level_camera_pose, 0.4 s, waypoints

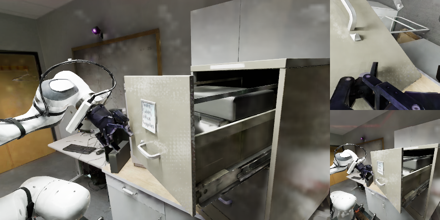R -158 249 557, 66 71 -23, -67 70 23, 87. Camera 756, -1 23 97, 100 5 0
R461562389566571477433570523087

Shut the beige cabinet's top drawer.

R478562399572567482436575517088
